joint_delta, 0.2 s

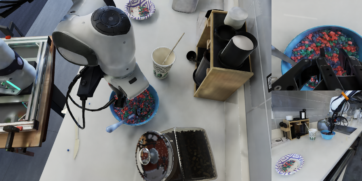R joints -16 5 -7 -131 0 137 -14, 479 -208 74, 0 0 -100, 18 98 0, 31. Camera 512 -469 651, 2 45 -90, 100 -7 -1

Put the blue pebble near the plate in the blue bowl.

R500491499496499495500499
